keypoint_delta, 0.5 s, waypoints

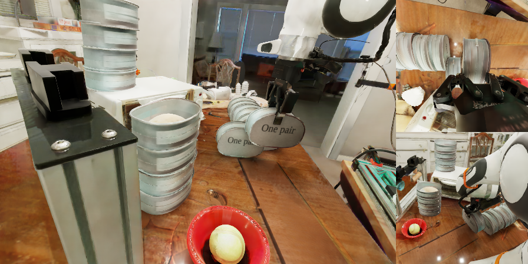R 246 188 534, 0 100 0, 3 0 -100, 56. Camera 363, 4 44 90, 100 -10 0

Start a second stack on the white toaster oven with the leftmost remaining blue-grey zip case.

R401372554431481490449497576
